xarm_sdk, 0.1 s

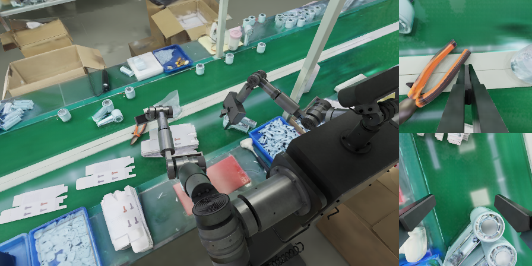R 563 -16 92, 13 37 -92, 96 -27 3, 79. L 807 335 58, 59 -3 -81, -6 -100 0, 0. Camera -120 513 1137, 52 -29 -80, -48 -88 0
right.set_servo_cartesian([563.3, -16.0, 91.8, 178.3, -23.1, 75.0])
right.set_gripper_position(842)
left.set_servo_cartesian([806.7, 335.4, 57.8, -179.9, -36.1, -3.5])
left.set_gripper_position(0)

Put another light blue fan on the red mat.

right.set_servo_cartesian([592.8, -64.5, 87.1, 179.9, -22.0, 78.3])
right.set_gripper_position(850)
left.set_servo_cartesian([806.7, 335.4, 57.8, -179.9, -36.2, -3.6])
